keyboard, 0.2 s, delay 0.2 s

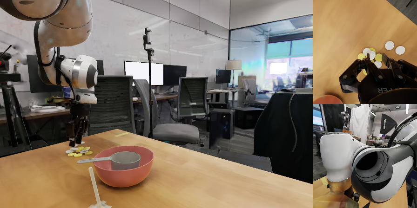R -332 252 726, -17 98 -10, 10 12 99, 39. Camera 285, 0 14 99, 100 2 0

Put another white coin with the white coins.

> a1 x1
